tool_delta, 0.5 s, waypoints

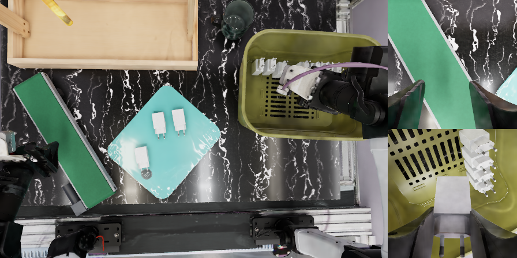R 344 550 105, 0 94 35, 24 -34 91, 36. L -354 572 -31, -2 59 81, 100 0 2, 51. Camera 741, 4 100 1, 100 -4 0

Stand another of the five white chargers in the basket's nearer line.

R426509569528488480489 L500500500500500500500
